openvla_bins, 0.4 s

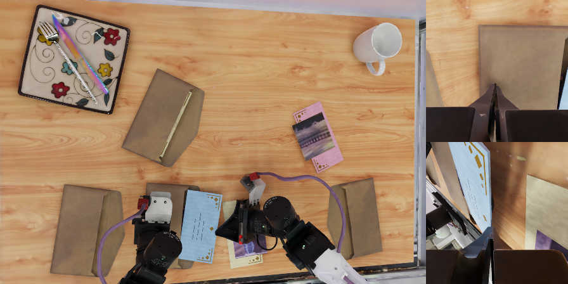R 19 220 845, -85 -3 52, 52 2 85, 1. L -147 174 820, -10 -61 79, 98 8 18, 0. Camera 857, 18 2 -98

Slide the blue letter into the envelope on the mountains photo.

124 125 130 128 128 127 0 128 128 128 128 128 128 0
